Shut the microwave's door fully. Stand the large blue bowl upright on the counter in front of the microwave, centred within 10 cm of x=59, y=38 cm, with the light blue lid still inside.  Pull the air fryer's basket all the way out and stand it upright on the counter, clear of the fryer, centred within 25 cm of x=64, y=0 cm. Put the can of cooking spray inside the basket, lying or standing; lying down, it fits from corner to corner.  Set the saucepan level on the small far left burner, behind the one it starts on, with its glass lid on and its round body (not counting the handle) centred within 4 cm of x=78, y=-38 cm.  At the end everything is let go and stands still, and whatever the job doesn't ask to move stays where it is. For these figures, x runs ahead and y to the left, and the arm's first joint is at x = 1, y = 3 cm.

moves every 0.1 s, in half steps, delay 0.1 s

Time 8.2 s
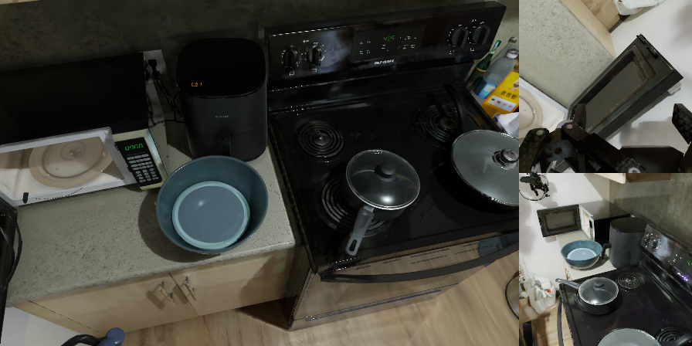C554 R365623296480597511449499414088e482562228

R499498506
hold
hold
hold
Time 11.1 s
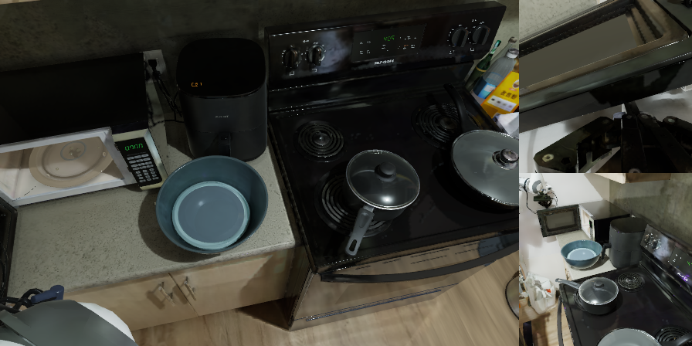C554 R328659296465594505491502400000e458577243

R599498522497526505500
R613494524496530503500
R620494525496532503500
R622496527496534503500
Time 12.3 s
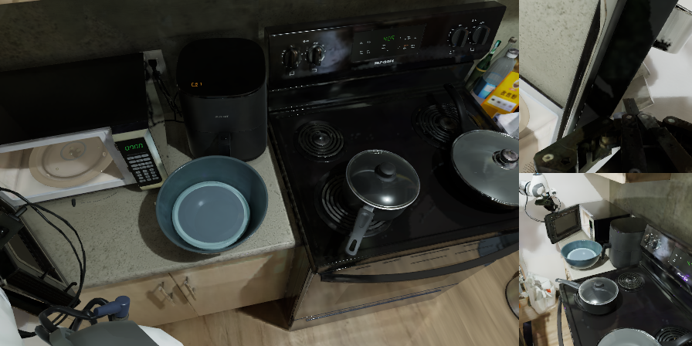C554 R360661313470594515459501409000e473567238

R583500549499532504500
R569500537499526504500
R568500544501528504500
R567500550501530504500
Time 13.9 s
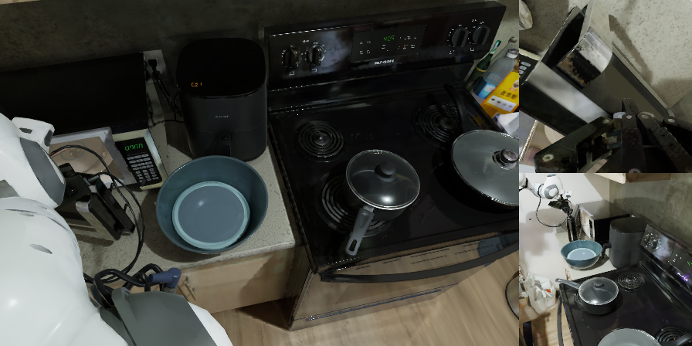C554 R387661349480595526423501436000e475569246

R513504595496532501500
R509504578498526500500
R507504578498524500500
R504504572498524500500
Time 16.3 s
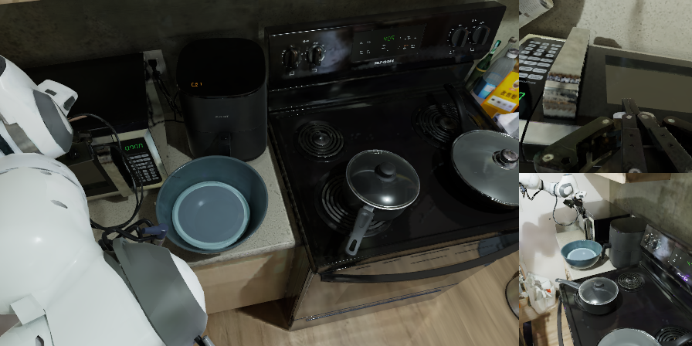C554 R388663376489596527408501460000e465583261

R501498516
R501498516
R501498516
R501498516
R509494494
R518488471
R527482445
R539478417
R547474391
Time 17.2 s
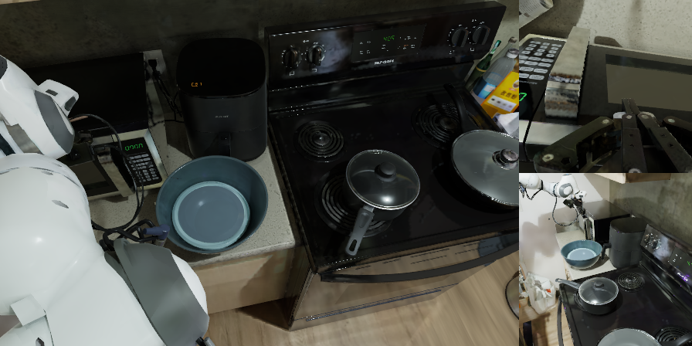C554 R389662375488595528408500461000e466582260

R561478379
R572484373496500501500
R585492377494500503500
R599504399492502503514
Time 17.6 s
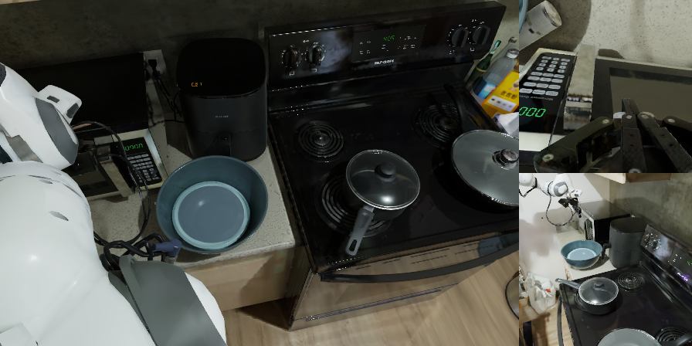C554 R395658366488595528408500462000e472574253

R609512421490504504508
R614518439489504506505
R585516448491500506500
R580518455491498508504
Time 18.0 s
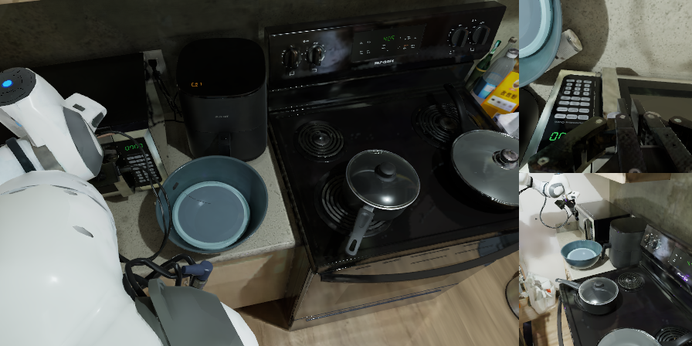C554 R410659361489596526406499466009e479568247

R576518457489498510505
R585520462489500510500
R569516462491498510500
R571514464491498510506
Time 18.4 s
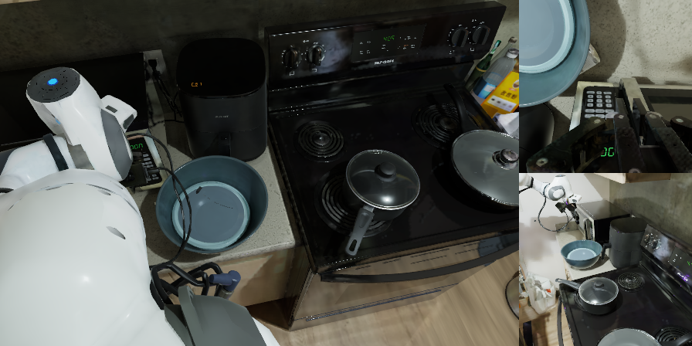C554 R422661362489597522405496469013e483566246

R573516464491498510506
R581518464489500510500
R563514463491498510500
R567514463491500510505
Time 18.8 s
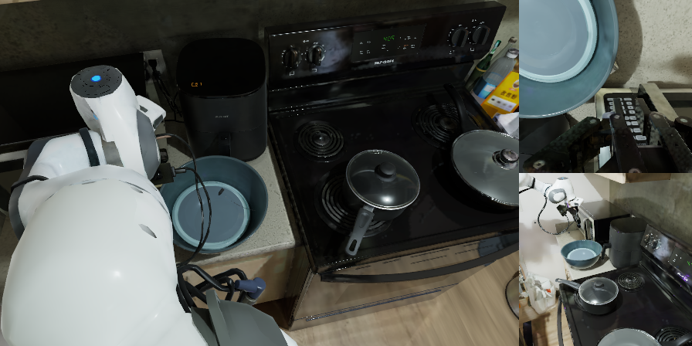C554 R433664364487597520404493471019e486565246

R569516460489500510505
R579518463487500510500
R562514459489498508500
R564514459489498508505
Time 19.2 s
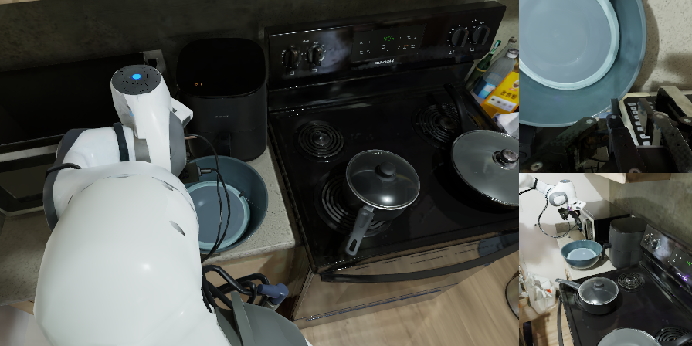C554 R445666365486597517404491474024e489565246

R564514459487498510505
R574516459486500512500
R556512458487498510500
R559514462489498510505
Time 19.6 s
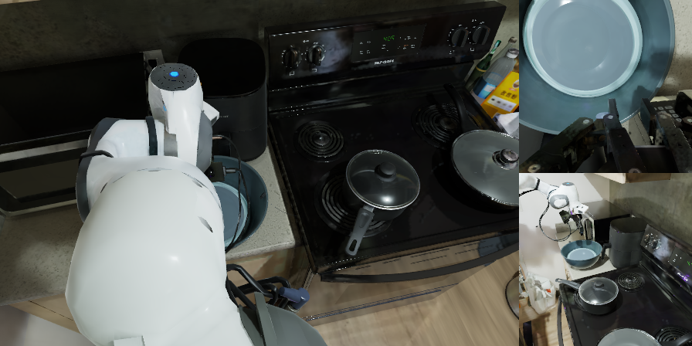C554 R457668366485598514403488477029e491565247

R559516464489498510505
R569520466488500512500
R551518465489500510500
R556520469487500510505
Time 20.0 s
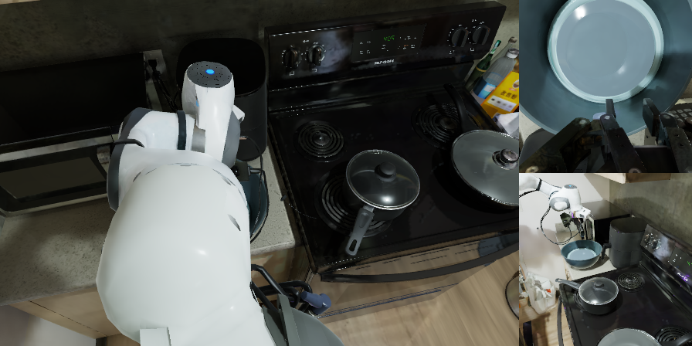C554 R468669367483598511403486480034e493565248

R556522473487500510505
R565524477488500512500
R547518480490498512500
R548516484490498512506
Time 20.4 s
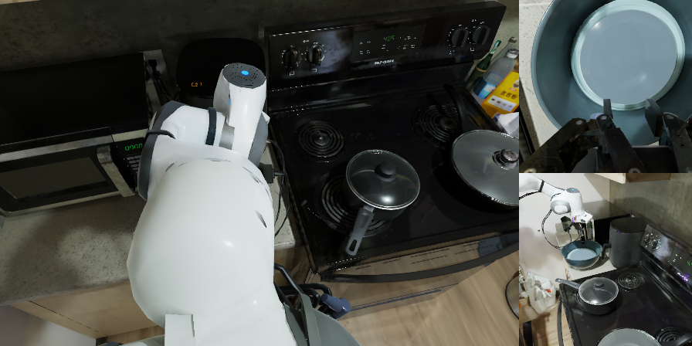C554 R480672366482598508403483484039e495566249

R551516488490500512506
R562518492488500512500
R543514491489500510500
R543514493491498510500
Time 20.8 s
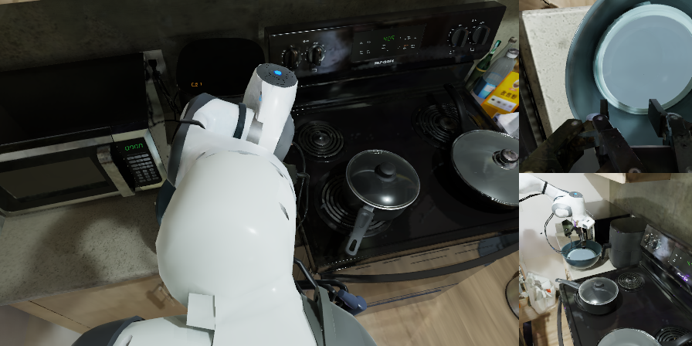C554 R492674367480598504403481487045e497567252

R535514492492498511500
R533514493492498511500
R531512491492500511500
R523510490494498511500
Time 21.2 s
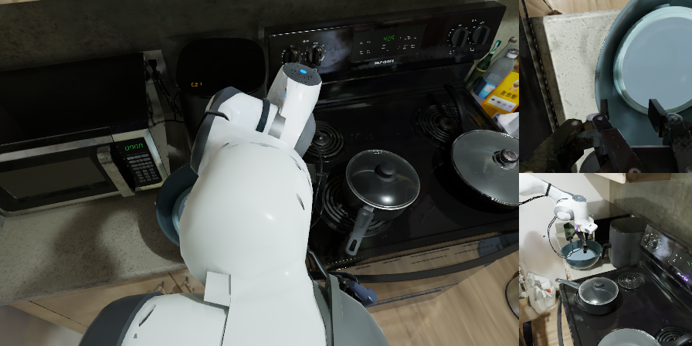C554 R501677368479598501403479489045e498569256

R515506490494498511507
R506504489496498511507
R500502490496498511505
R498502488496496511500
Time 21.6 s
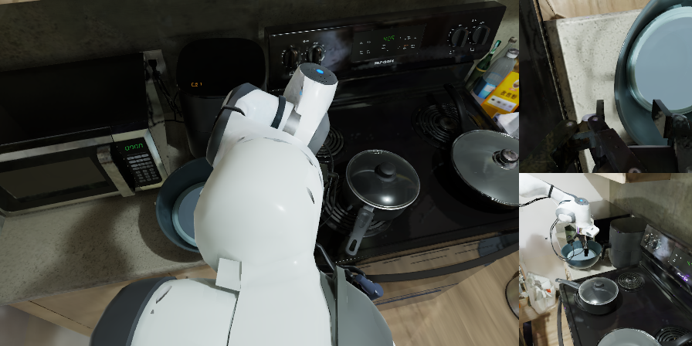C554 R507678369478598500403478491053e499570259

R498502488495496509500
R498502488495496509500
R496502487498496511500
R492502485498496511500
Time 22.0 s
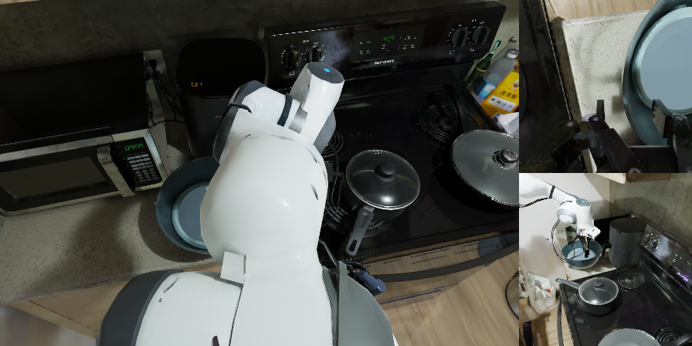C554 R509678369478597498403477492052e500571260

R485500484498496511500
R481498485497496509500
R479498485499496508500
R479498485499496508500
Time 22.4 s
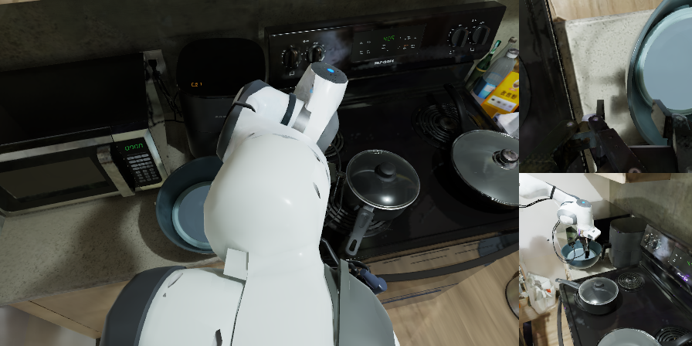C554 R511679370477597498403477492052e500572261

R479498483499496508500
R481498485499498508500
R486498486
R492498487
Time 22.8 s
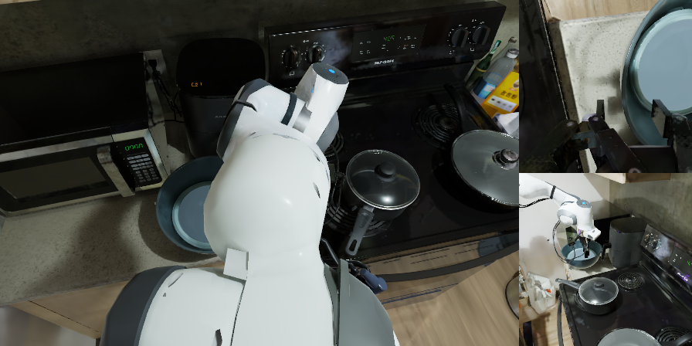C554 R509679369474597497404474491052e500572261

R496500488
R498498490
R499496492
R497496494
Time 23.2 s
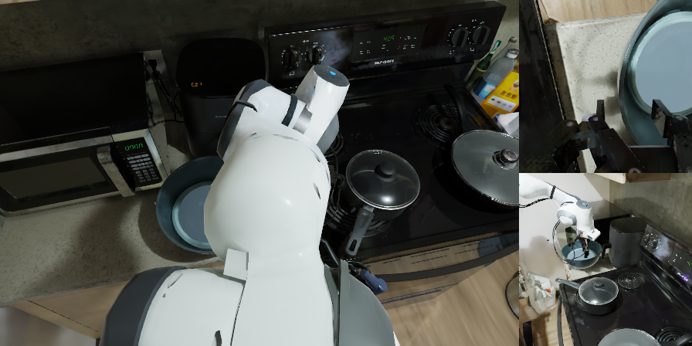C554 R508679368473596497404473491052e500571261

R498496498
hold
hold
R503502504
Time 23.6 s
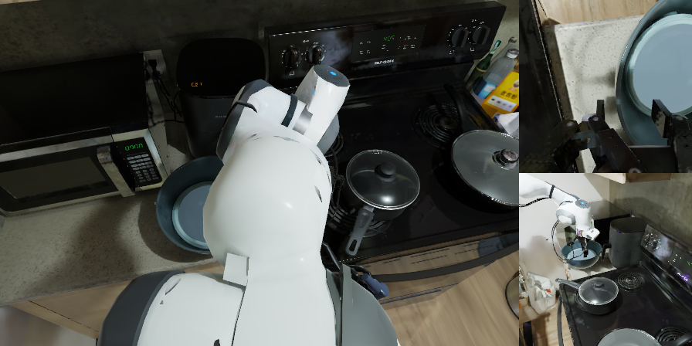C554 R508678367473596497404473491052e500571260

R503504504
R503502504
R503502504
R503502504
R501502504
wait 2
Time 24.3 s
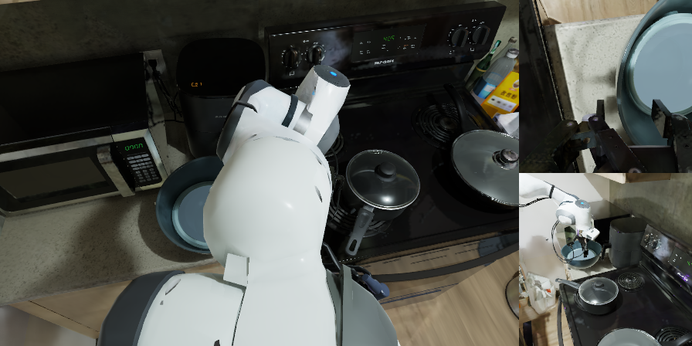C554 R508678367473596498404473491052e500571260

hold
R496528503
R492552503
R486570502498500500495
R484576503498498500495
R483568505
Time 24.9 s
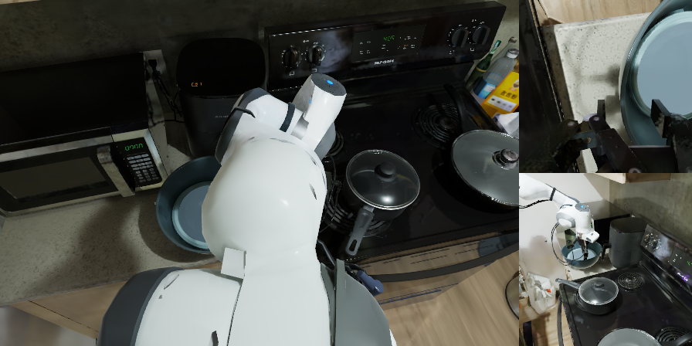C554 R507684367473596498404473492049e499572261

R485556507
R489536506
R491528506502498502495
R491522506502498502495
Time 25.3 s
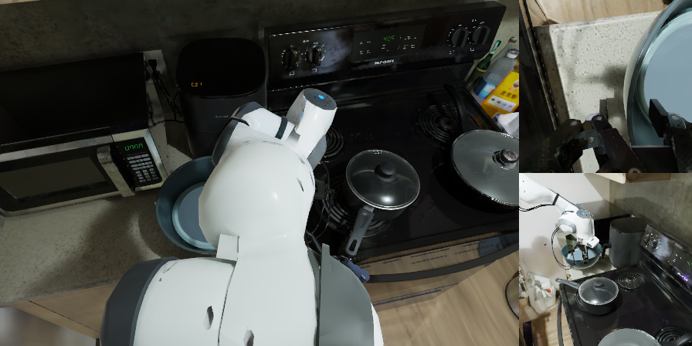C554 R506692367474596497404474492046e498574265

R491522506
R488524504
R488524504
R488526504
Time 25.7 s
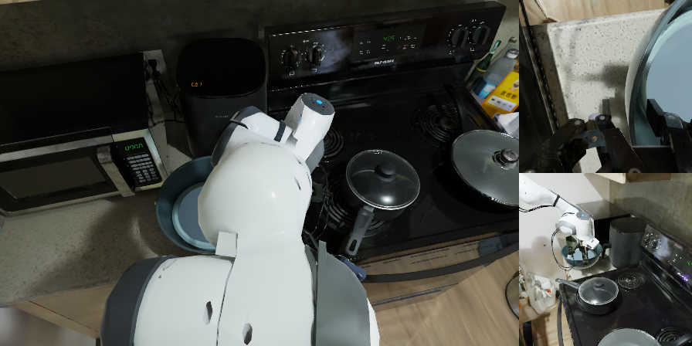C554 R505695367474597497404474492042e498575266

R490522504
R493516505
R493510505
R493506505
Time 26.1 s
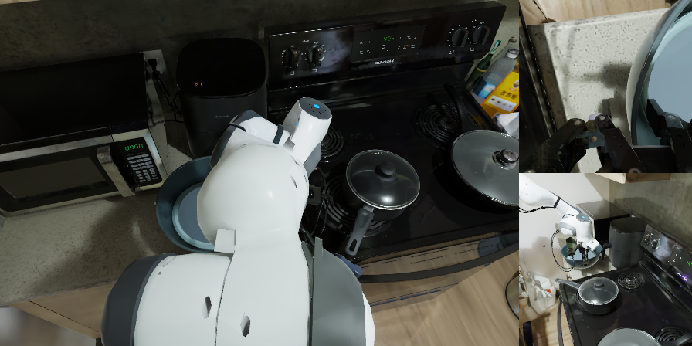C554 R504697367474597497404474492042e497576266

R493506505
R495506505500498502460
R497504505500498502460
R499504504500498500461
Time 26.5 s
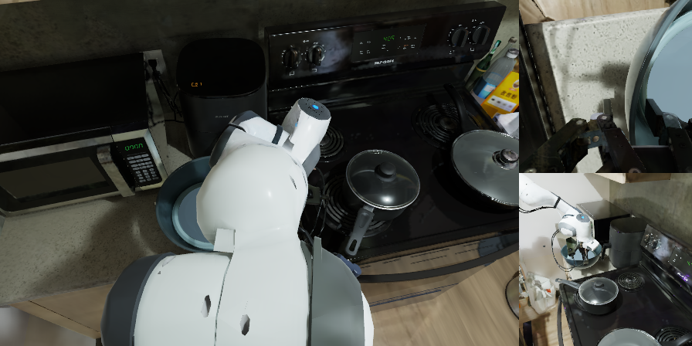C554 R504698367474596497404474491034e497576267

R501502504500500500471
R503500504500500500481
R503498504500500500491
R503496504500500500495
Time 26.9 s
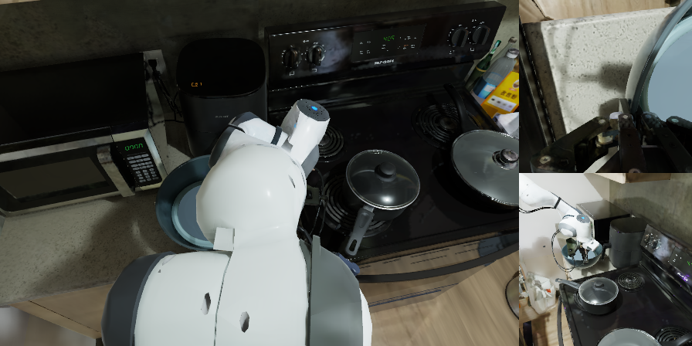C554 R503699367474596497404474491006e497576267

R503496504500500500495
R503496504500500500495
R503496504
R501496504
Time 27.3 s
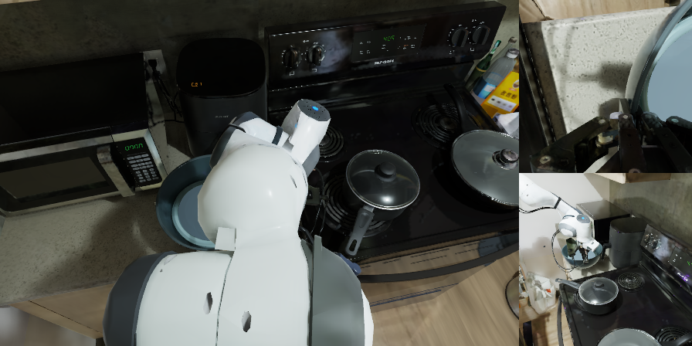C554 R504698367474596497404473491006e498576267

R500496502
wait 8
R497474492
R493452483
R473450460
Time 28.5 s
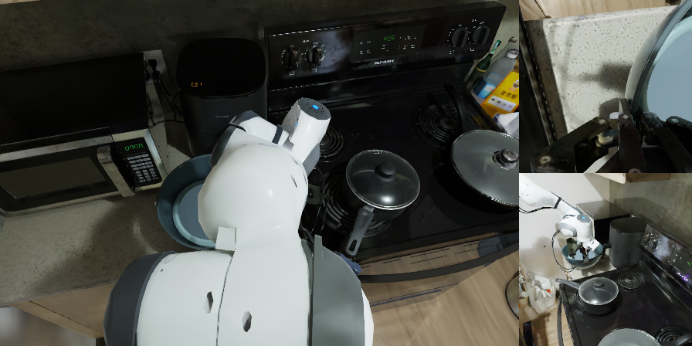C554 R504698368474596497404474490006e498576267

R453452437
R434460416
R442474418
R439484413
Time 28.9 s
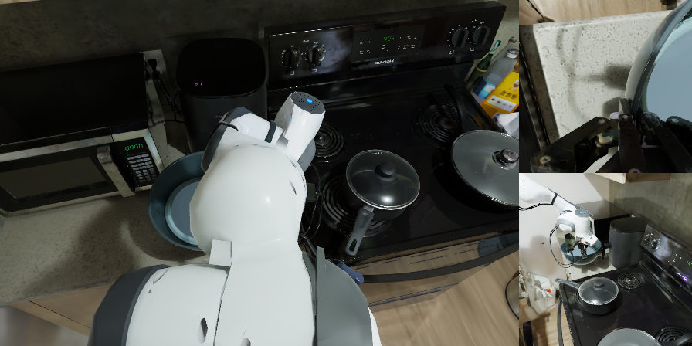C554 R498692364474596497404473490006e497573262

R439490413
R434492407
R446492420
R439490423
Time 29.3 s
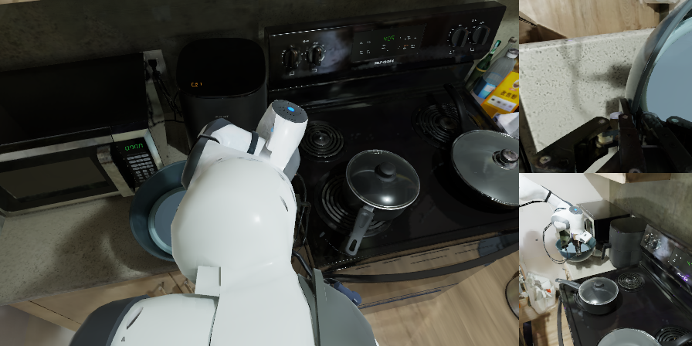C554 R489691356473596496404473490006e496569255

R433490424
R425492423
R438494433
R435494436
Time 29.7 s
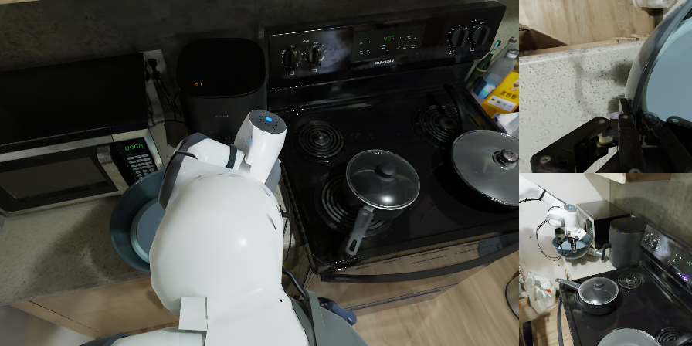C554 R479690349473596496404473490006e496566250

R431494440
R422494442
R437494449
R433496452
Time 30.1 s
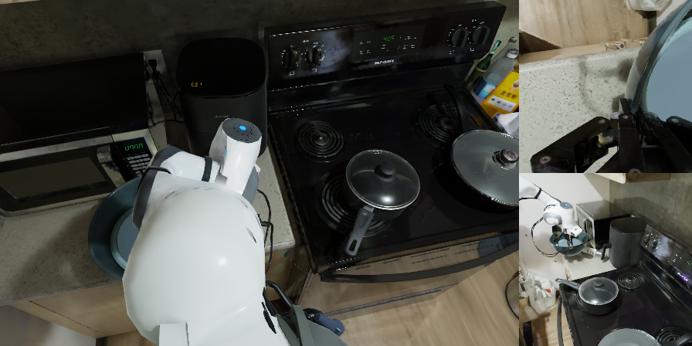C554 R468690344473596496404473490006e494564246

R431496452
R421496452
R438496457
R434496458
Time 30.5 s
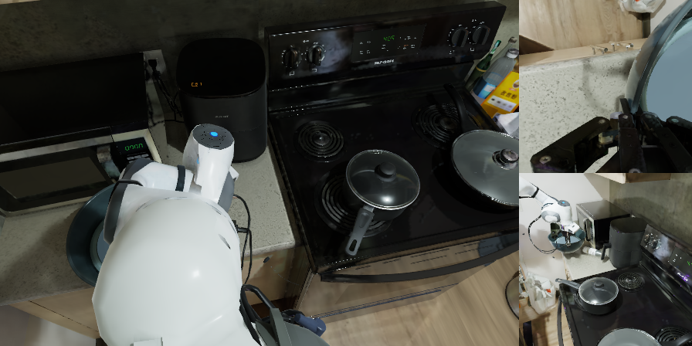C554 R456690340473596495404473490006e493564244

R432498458
R422498458
R439498463
R434502470
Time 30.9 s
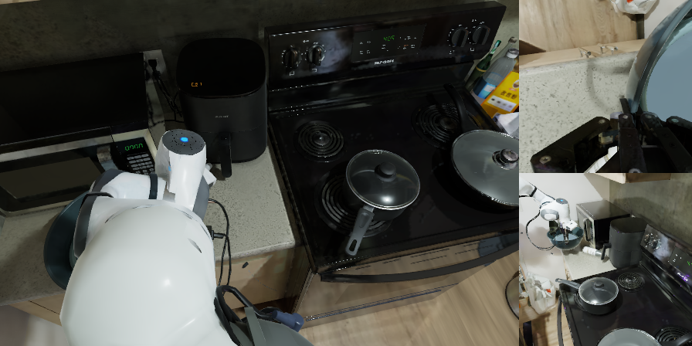C554 R444690337473596495404473489006e490564243

R431504477
R422508480
R435508486
R429512497
